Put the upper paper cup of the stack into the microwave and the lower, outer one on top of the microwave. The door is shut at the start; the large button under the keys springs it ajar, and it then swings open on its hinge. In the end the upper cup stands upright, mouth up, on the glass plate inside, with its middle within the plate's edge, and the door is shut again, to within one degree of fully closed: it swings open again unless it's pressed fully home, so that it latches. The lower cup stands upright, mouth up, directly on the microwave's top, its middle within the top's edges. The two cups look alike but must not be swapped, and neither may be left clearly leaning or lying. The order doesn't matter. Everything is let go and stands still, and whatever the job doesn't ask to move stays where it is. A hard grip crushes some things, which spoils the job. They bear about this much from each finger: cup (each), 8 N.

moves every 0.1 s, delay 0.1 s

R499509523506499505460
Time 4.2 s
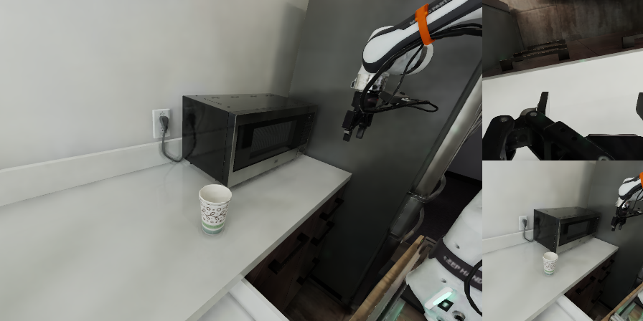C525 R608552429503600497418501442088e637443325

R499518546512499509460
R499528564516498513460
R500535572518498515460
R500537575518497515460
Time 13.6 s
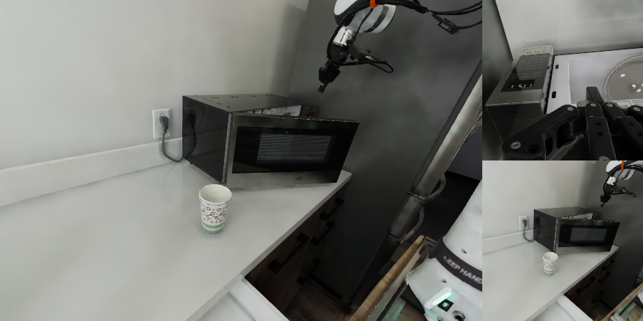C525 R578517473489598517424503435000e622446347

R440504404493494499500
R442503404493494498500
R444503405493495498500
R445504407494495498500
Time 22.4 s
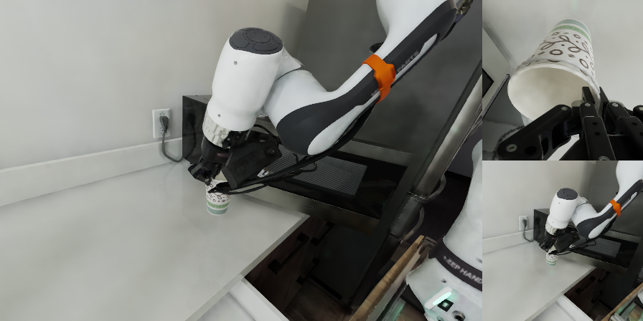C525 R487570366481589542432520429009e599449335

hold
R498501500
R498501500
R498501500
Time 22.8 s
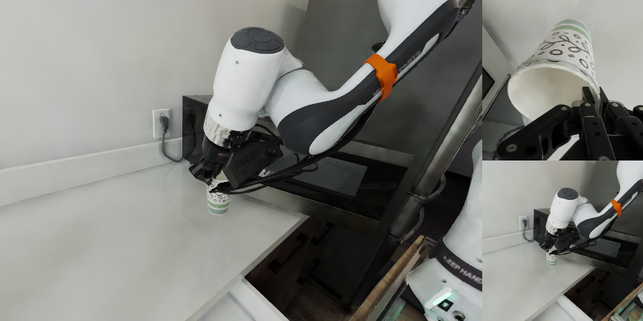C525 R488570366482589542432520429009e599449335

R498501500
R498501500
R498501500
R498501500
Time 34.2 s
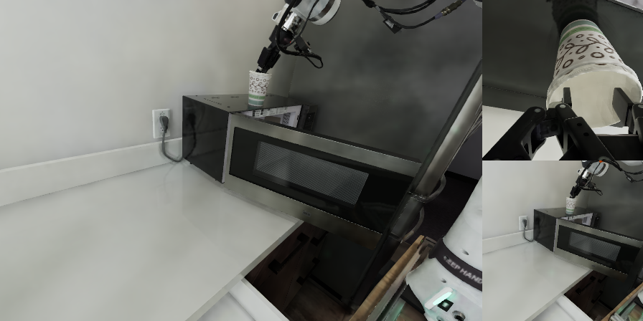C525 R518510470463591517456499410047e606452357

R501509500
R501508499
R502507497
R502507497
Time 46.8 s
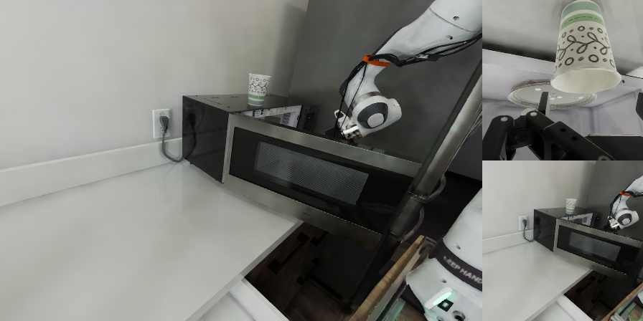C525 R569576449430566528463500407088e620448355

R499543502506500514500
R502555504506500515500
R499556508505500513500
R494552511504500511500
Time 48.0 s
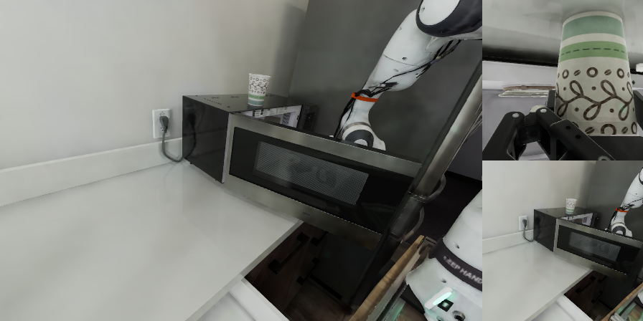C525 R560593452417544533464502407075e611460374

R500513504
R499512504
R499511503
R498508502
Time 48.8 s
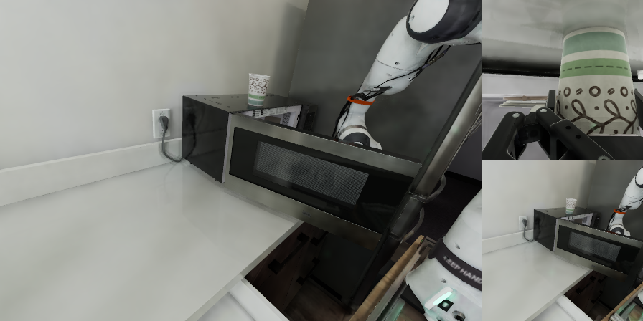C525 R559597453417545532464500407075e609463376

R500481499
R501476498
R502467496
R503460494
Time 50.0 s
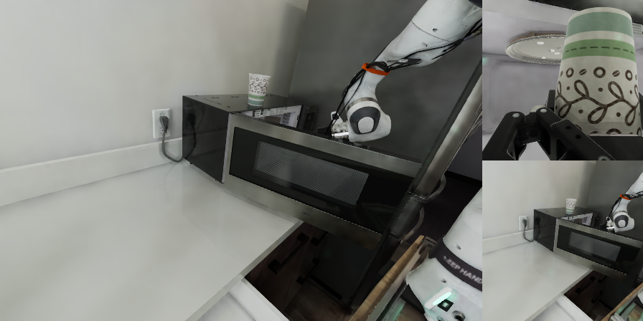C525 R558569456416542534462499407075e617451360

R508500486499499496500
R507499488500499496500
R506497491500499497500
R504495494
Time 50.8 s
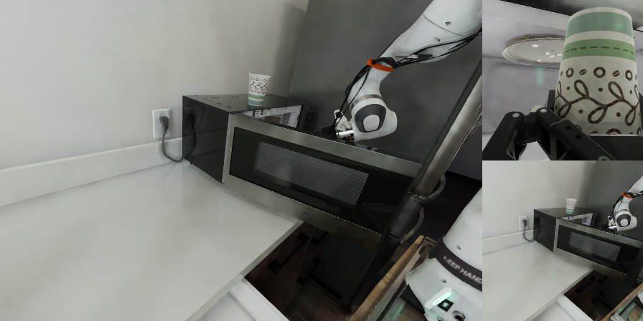C525 R560568453417545533463500407075e619449356

R499503501
R499503502
R499503502
R499503502
R499503502
R499503502
R499502502
R499502502
R499501502
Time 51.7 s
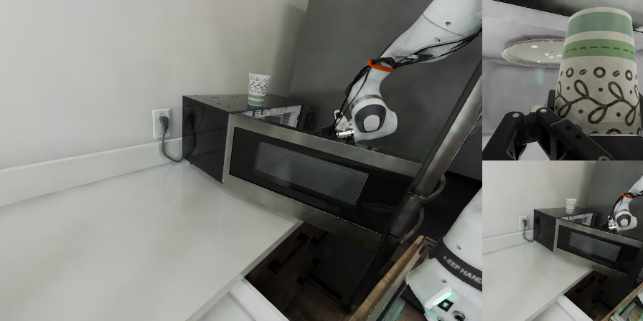C525 R560569452417546532463500407075e619449356

R499500503
R499499503
R499499503
R499499502
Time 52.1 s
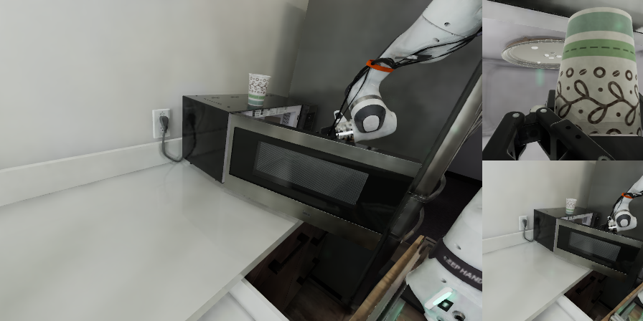C525 R560569453417546533463500407075e619449356

hold
hold
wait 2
R485500512
R470500524
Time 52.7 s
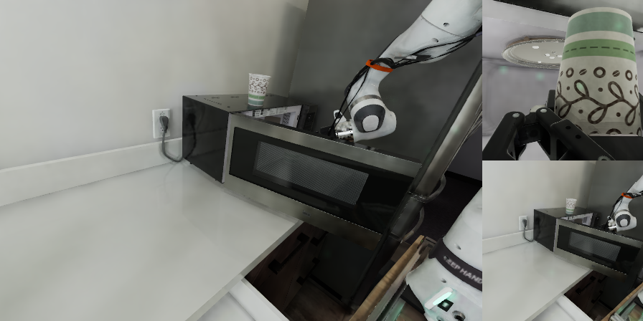C525 R559569453417546532464500407075e618450358

R457501535
R450504542
R449508545
R450509548
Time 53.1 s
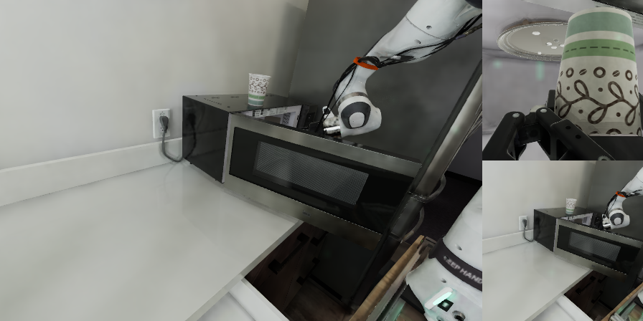C525 R546567462416544531465500406075e613453362

R451509548
R451509548
R455511542500503499500
R459512535500503499500
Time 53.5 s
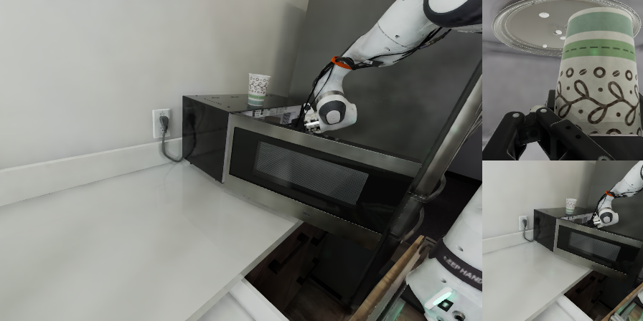C525 R531568474416544531466500406075e605460370

R462514529500503499500
R464515525
R472517521
R480519517
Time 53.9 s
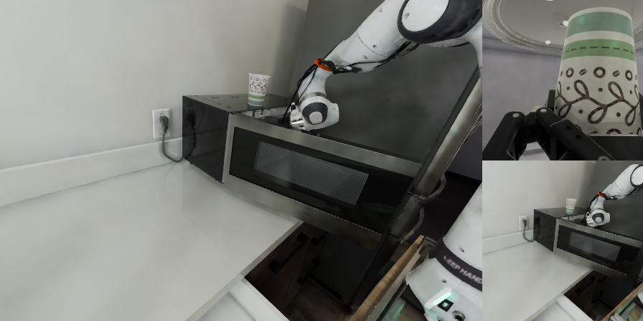C525 R520572479416545531466500406075e599466375

R490521513
R497522510
R501515508
R502509507
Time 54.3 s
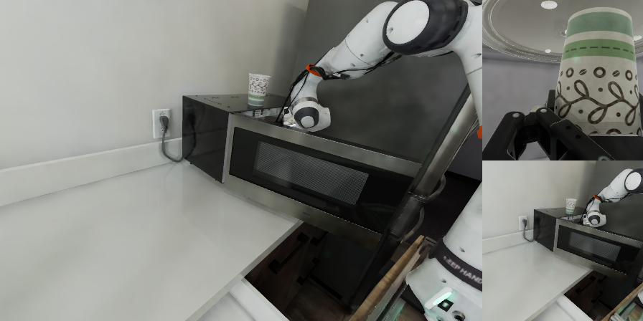C525 R517578481416545531465498406075e596471378

R502503506
R502500505
R503500505
R503500504
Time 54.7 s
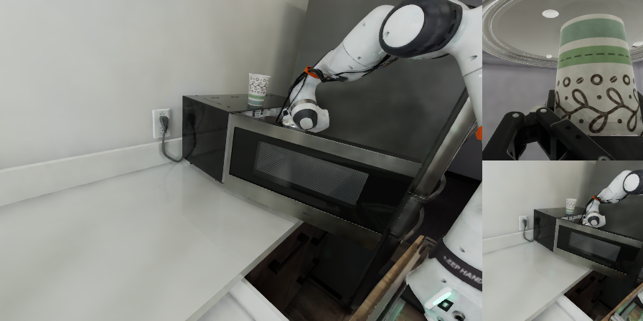C525 R517578482416545531465498407075e595472378

R503501503
R502501502
hold
hold
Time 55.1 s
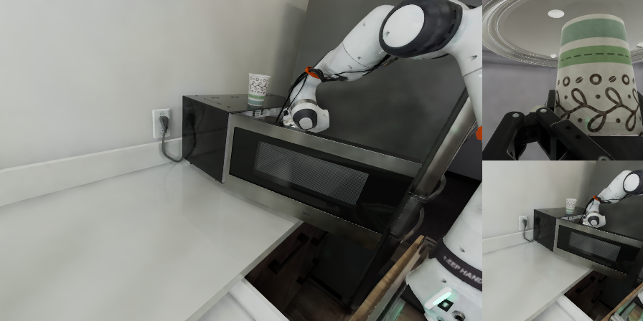C525 R517578482417545533463500407075e595472378

hold
R500500500500500500513
R500500500500500500513
R500500500500500500510
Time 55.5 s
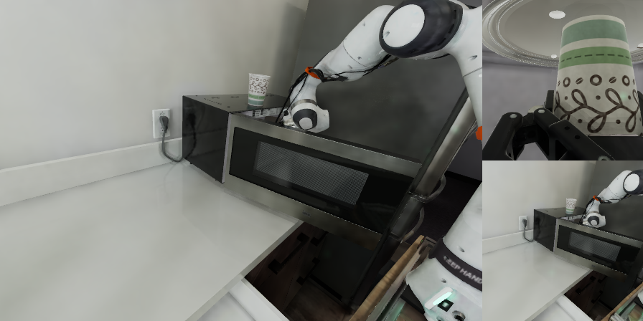C525 R517578482417545533463500407088e595472378

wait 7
R508500497
R517500493
R525500490
R530499485
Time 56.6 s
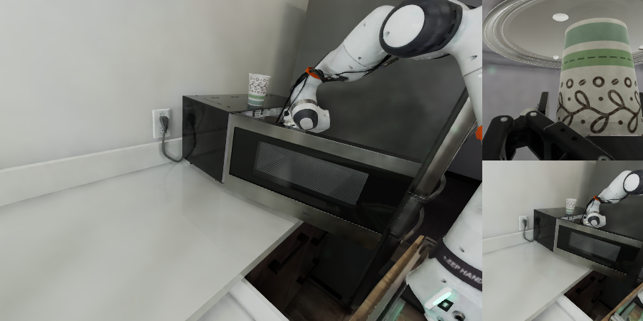C525 R520580483418546534463501407088e596471379

R533495480
R535490477
R543484471499498502500
R550481467499498502500
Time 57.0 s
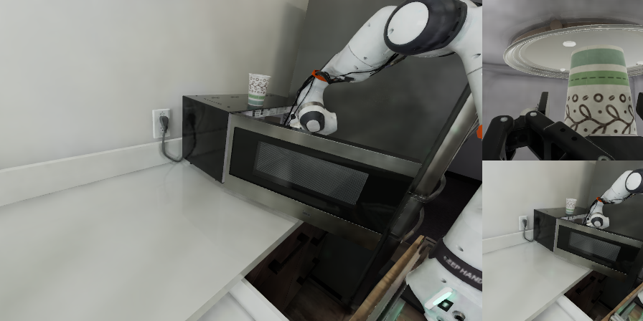C525 R529582481419547535461501408088e600468378

R556472461498498500500
R559465455497499498500
R558456451496500496500
R557450447495501495500
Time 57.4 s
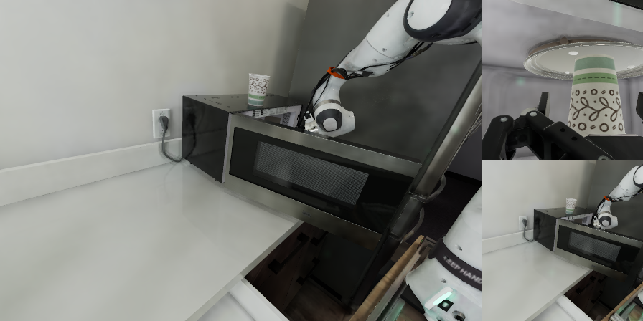C525 R547575475422551536460503409088e608459369

R557448446493502493500
R557448446493503492500
R541461455494502495500
R524474464495501498500
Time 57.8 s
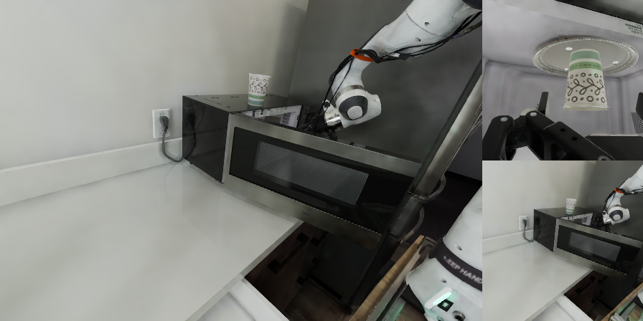C525 R561563467427557537457503410088e616451359

R511488472496500500500
R506498479496500500500
R504502484496499500500
R503501487496499500500
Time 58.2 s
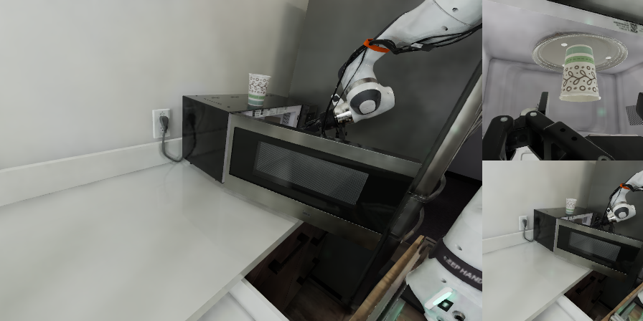C525 R563561463427558536457502410088e620447352

R502498489
R501495493
R500494495
R499496497
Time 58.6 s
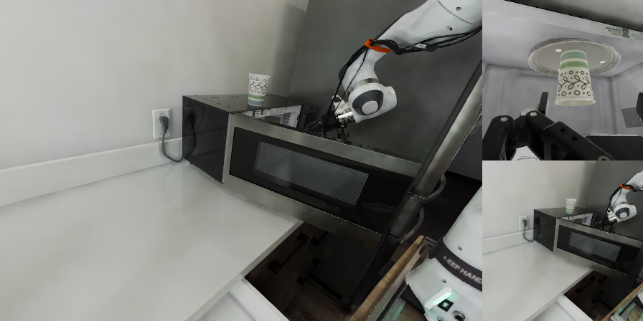C525 R564561461427559535457500410088e621447351

R499498499
hold
R499502501
R499502501
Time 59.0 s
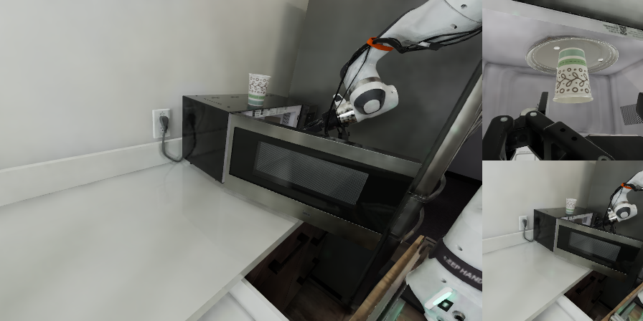C525 R564560460427559535457500410088e621446350

R499502501
R499502501
R499501502
R499502502
R500502502
R500502502
R495482483497501492460
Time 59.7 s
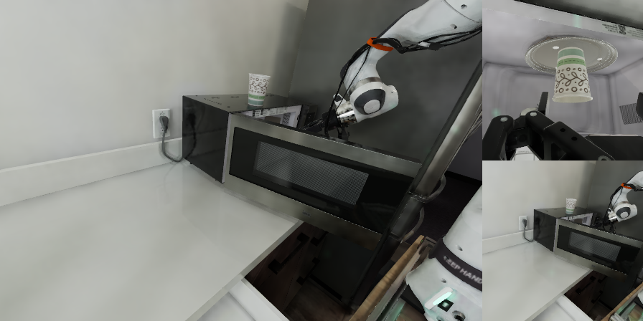C525 R564560460427559534457499410088e622446349

R490464465493502486460
R490460465494503486460
R488447458496504487460
R495454463498505490460
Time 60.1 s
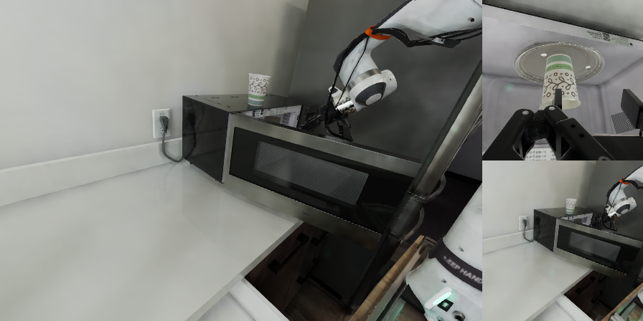C525 R559553452435570528458497409053e625444341

R499454459497505488460
R501461464498505489460
R498454458496506486468
R500462466498506489478
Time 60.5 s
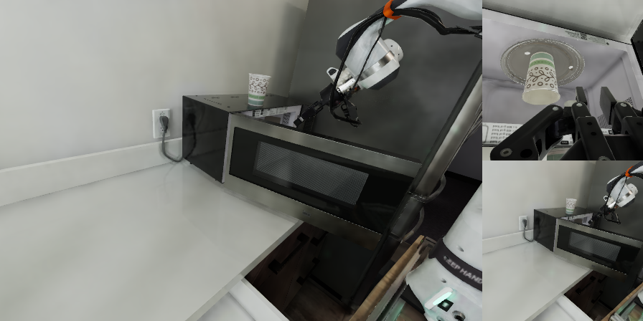C525 R557541440446581524456498410006e632443326

R497453455495506485489
R495453440493506482500
R492451427491506479500
R489460418491506479500
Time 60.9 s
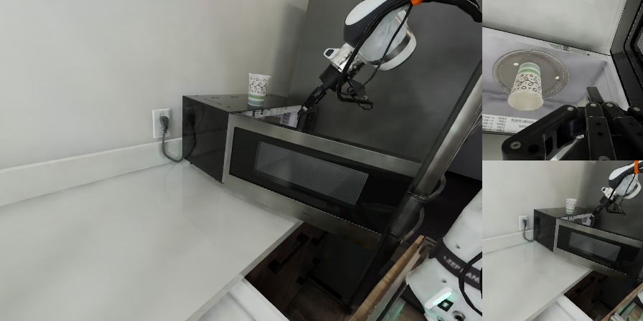C525 R553530422463591517453497412000e634444311

R488470416491507479500
R488484416492507480500
R488493417492506481500e504511470
R487504422493506482500e503508480
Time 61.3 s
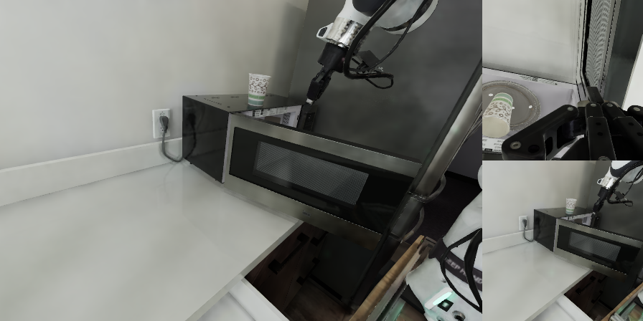C525 R549526395484598507448498414000e636447299

R486512425493505483500
R488529448495504488500
R491542470498503493500
R498547494499502497500
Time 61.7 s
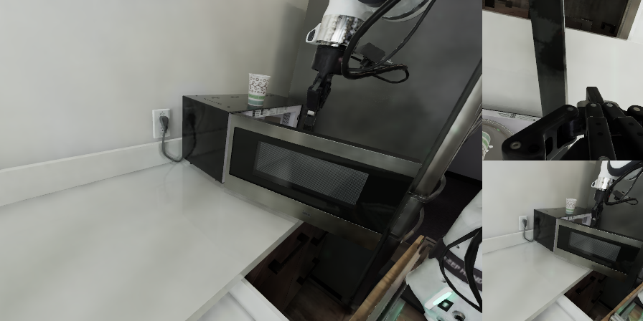C525 R547534379497600501446500416000e635448297

R501549508
R501535517
R500521521
R501508525503499502500
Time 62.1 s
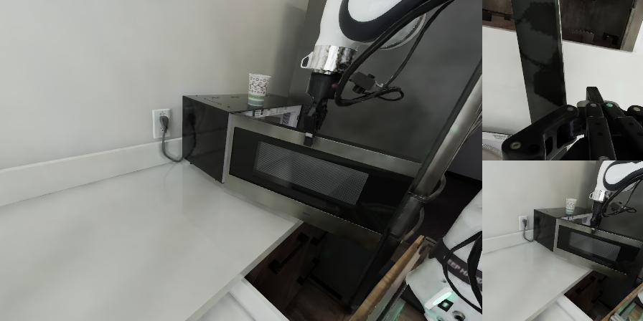C525 R550545380499600499444499417000e634447299

R502501527503498503500
R505499530503498503500
R509498534503498503500
R516499541504499503500
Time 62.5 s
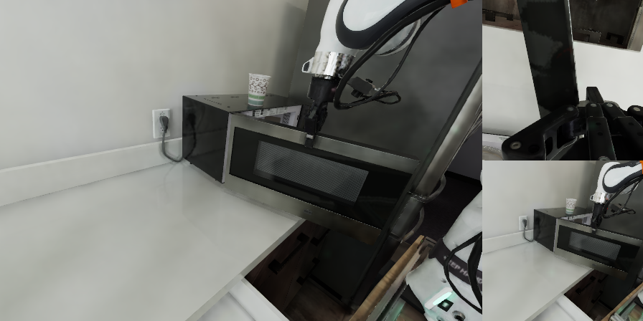C525 R554545387499600499444499417000e632446302

R521499546505499504500
R529499557508501509500
R536500566512503514500
R542501573515505517500
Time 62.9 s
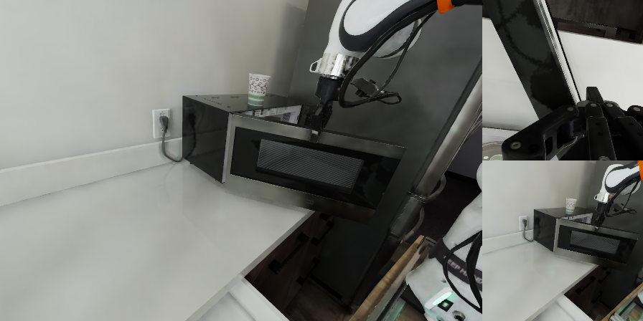C525 R563545403491600505441499419000e633446304

R546500574517507519500
R543499574517507519500
R539497573517507519500
R532497576516506517500
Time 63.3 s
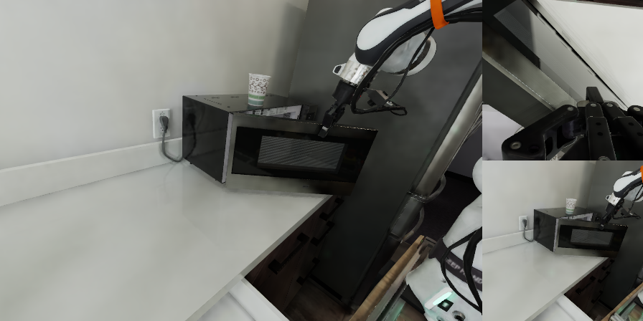C525 R576546421477596518436499423000e634445307

R528499580515506515500
R524500584514506512500
R521500589513506511500
R517499593512506510500
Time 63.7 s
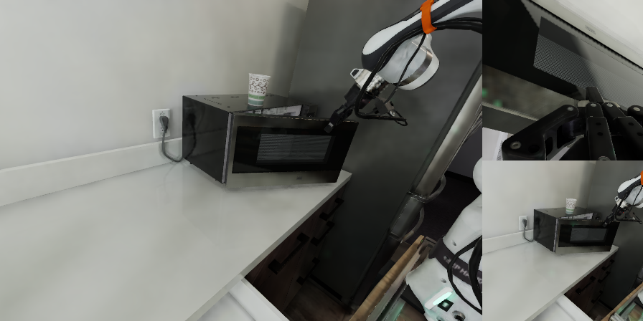C525 R587546441465589531431499427000e635443318

R515498597512506510500
R509499593511505507500
R503499587510504505500
R495499581509503503500
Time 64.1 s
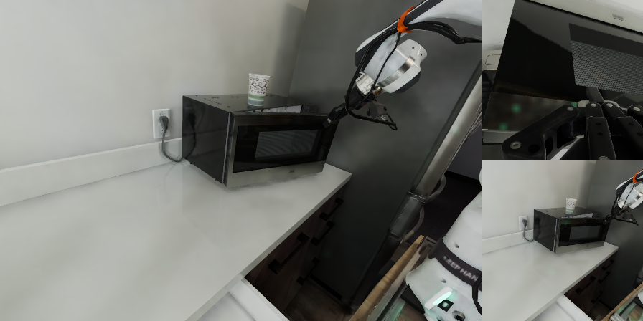C525 R592547463459582539428497431000e631443335

R490499576508503503500
R487499574507503502500
R485499572507503502500
R485499560506502502500
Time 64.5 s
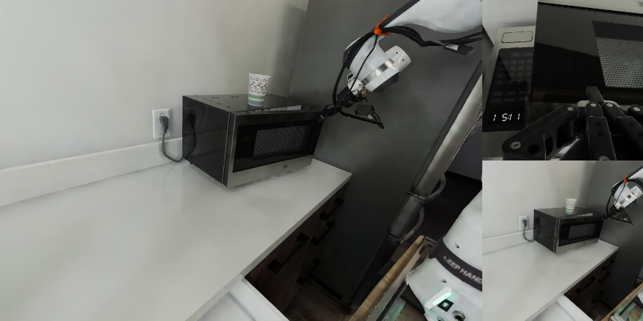C525 R590547481458579544426498433000e625446348

R485498548505501501500
R485498536504500501500
R485496528503500501500
R484495524502500502500
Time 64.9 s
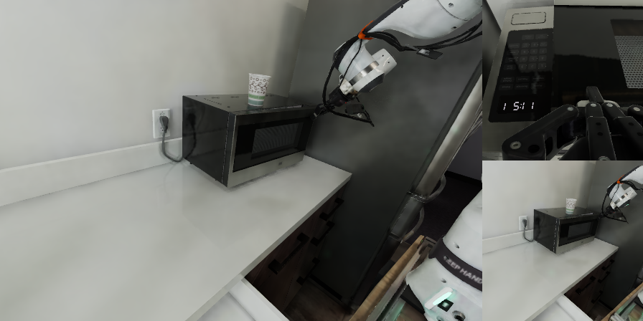C525 R587548492459578547425500433000e620449357

R483495522
R482495521
R481495522502501502500
R479495524502501502500
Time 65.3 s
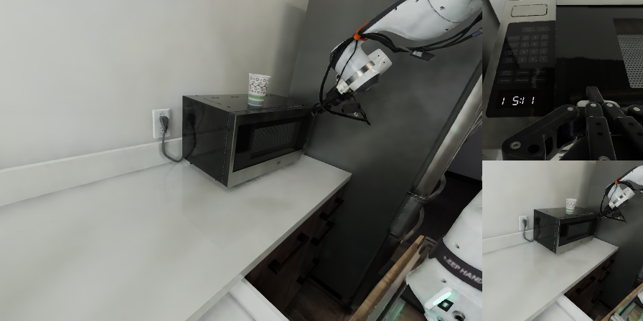C525 R586548494458578546426500433000e619450359

R476495527502502502500
R478495525502502502500
R479495524502502502500
R481495521
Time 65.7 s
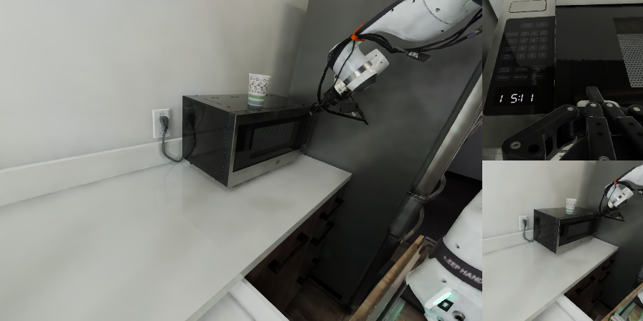C525 R584548496458578546426500433000e618451360

R483495519
R485495517
R486495516
R487495515
